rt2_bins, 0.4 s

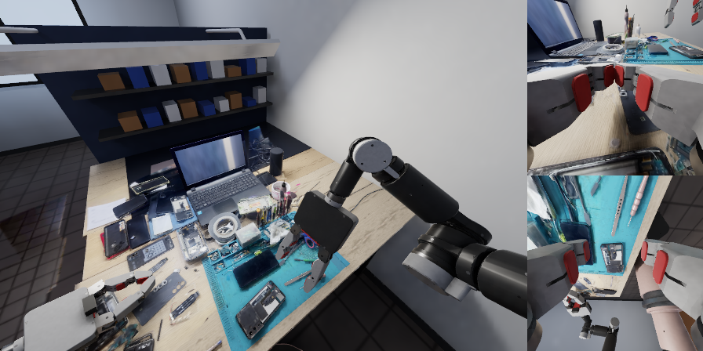R 334 -100 98, -26 34 -91, -81 -59 1, 104. L 341 367 50, 67 -69 -28, -74 -67 -12, 12. Base. Camera 77 1 691, 78 -1 -62, -2 -100 0

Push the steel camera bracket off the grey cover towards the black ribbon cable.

0 128 128 128 128 128 128 0 127 129 122 129 127 129 226 128 128 128
